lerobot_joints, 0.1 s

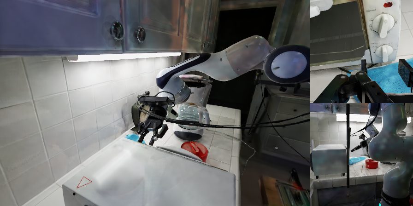R joints -15 32 2 -93 57 94 64, 643 77 130, -5 89 -45, 99 -3 -16, 46. Camera 394 537 492, 39 -85 -34, -90 -43 3
{"j1.pos": -15.4, "j2.pos": 32.1, "j3.pos": 2.4, "j4.pos": -92.9, "j5.pos": 57.1, "j6.pos": 94.3, "j7.pos": 64.0, "grip.pos": 54}

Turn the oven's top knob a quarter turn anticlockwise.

{"j1.pos": -17.1, "j2.pos": 33.7, "j3.pos": 4.5, "j4.pos": -92.2, "j5.pos": 61.6, "j6.pos": 93.2, "j7.pos": 63.5, "grip.pos": 55}
